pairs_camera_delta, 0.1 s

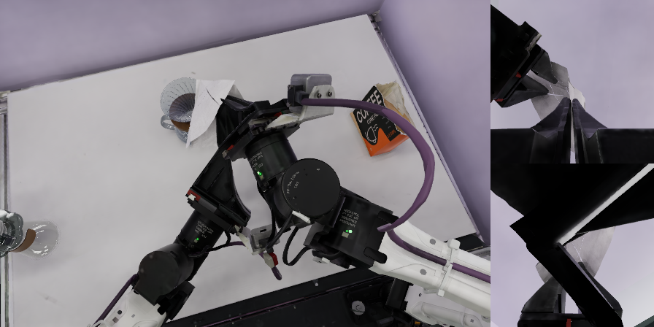R -28 -90 448, -40 -89 23, -77 19 -60, 12. L -30 -14 490, 55 -83 -4, 4 -2 100, 0. Camera 781, 0 -32 -95

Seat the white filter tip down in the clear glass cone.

R: position x=+2 y=+3 z=+1 rotation rx=-0.8 ry=+0.9 rz=+0.8 grip=+1 | L: grip=-1
